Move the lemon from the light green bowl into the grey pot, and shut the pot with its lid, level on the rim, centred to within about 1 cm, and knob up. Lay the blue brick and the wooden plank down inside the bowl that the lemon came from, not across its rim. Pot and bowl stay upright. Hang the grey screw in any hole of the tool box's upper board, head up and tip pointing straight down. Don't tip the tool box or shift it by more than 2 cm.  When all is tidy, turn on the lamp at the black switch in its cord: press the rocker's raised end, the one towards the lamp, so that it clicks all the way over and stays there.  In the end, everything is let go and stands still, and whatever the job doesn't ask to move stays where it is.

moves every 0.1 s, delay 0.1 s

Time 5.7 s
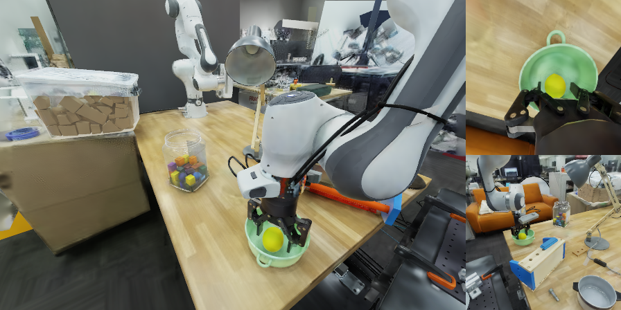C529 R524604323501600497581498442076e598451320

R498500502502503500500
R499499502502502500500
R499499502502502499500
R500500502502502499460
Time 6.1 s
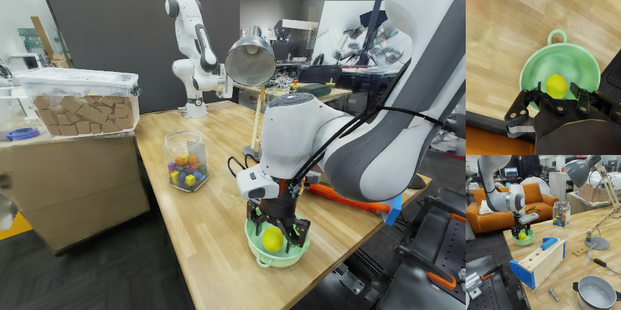C529 R523605323500600497581498441076e597452320

R500499501502502499460
R501499501501501499460
R502499501501500499460
R502499501500500500460
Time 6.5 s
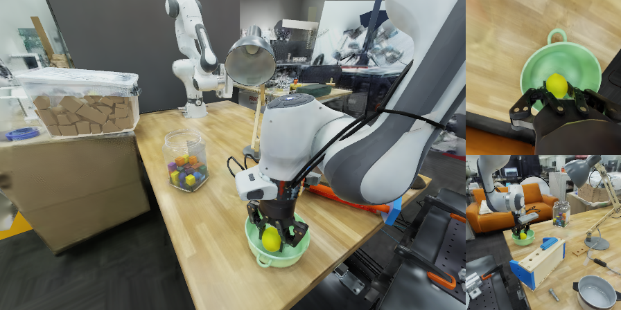C529 R523605323500600499580499440052e596452319

R502499501500500499460
R502499500500500500460
R502499500500500500460
R502499500
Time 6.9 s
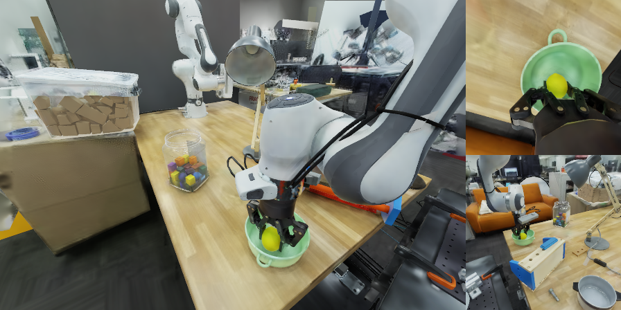C529 R523605323500600499580499440051e597451319

R502499500
R502499500
R502499500
R502488500
R502477500
R505456502500501499490
R508439503499502499490
R522433514499509500490
R535433523498515500490
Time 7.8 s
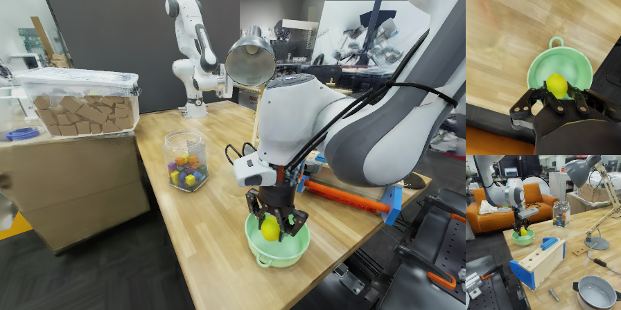C529 R522595325501600500578500438051e602446318

R551440535498520500490
R560447541498524500490
R565453545498526500490
R566457545498527500490
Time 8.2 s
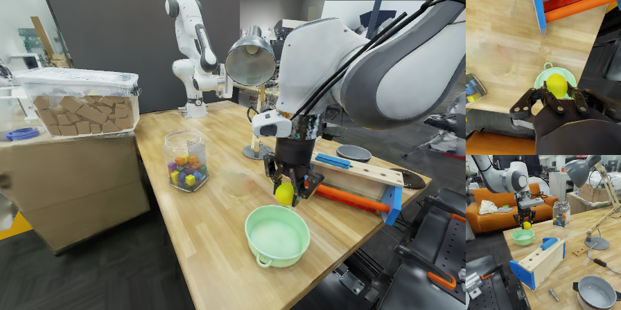C529 R533578337501600500562500422051e617436313

R566462546499528501490
R565466547499529501490
R565473548499530502490
R564479548499531502490
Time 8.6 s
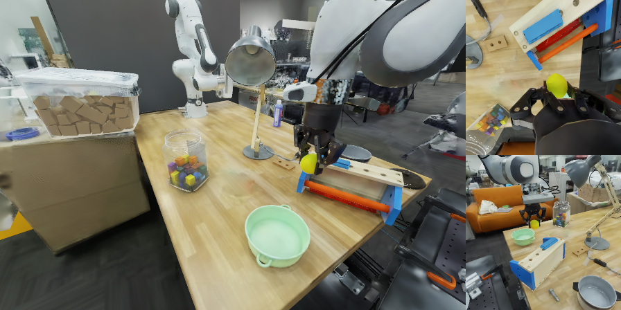C529 R552567354501600500538500407051e631429308

R564487549499531502490
R563492549498530502490
R561498550498530502490
R560501551498530502490
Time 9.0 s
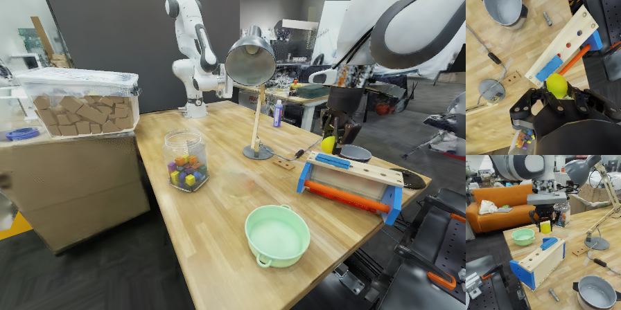C529 R573564371501600501508501400051e639427305

R558507551498531502490
R557511552499531502490
R555519554499531502490
R552525557500531502490
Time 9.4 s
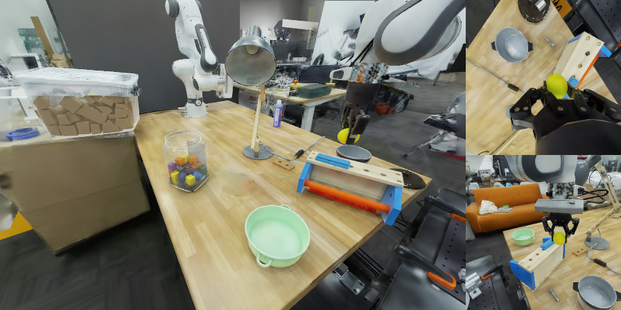C529 R593565387501600499476500403051e642427309

R549532560500530501490
R548537562500530501490
R544540561500529501490
R542541560500528502490
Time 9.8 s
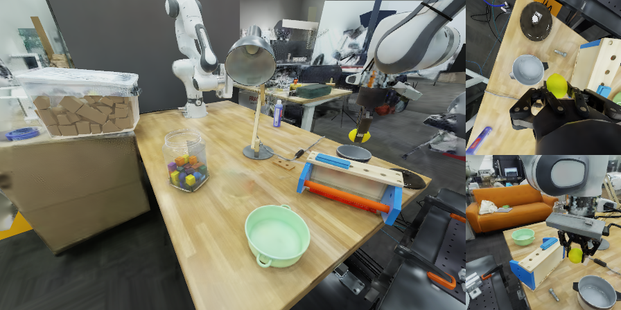C529 R611571401501600499448500415051e642430318

R532537552500523502490
R524532545501519502490
R511522532501512502490
R500514521501507502490
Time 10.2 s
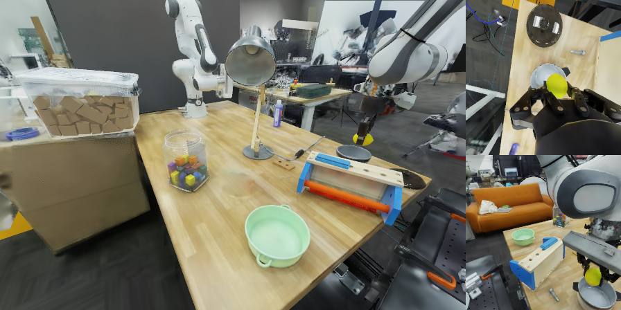C529 R624580413501600499430500429051e640435331

R495508514501503502490
R493504511501502502490
R493503509501502502490
R493503508
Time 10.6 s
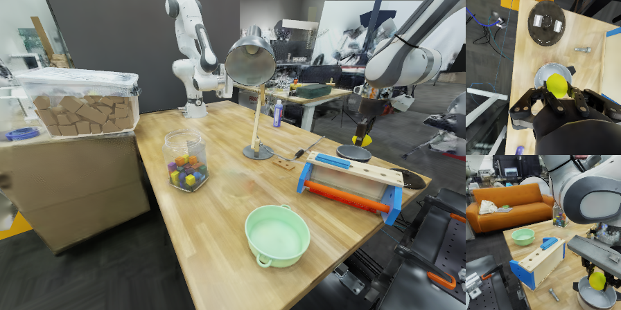C529 R625582416501600498428500431051e639436334

R494504507
R495504505
R497504503
R499502501
